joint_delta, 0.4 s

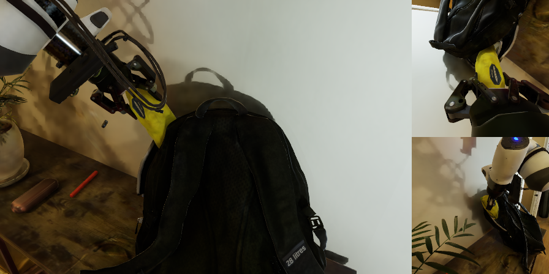R joints 14 28 -7 -110 -68 149 41, 707 25 315, 49 -46 -74, -26 74 -62, 70. Camera 261 -336 546, 79 38 -48, 45 -89 3

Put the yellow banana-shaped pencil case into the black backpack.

R471578512554554474353460
